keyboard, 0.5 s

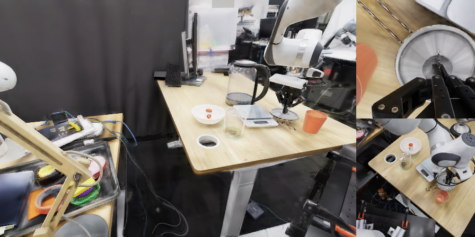R 508 367 739, 0 100 0, -52 0 86, 4. Camera 411, 0 48 88, 100 1 0

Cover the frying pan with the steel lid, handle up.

> r9 z36
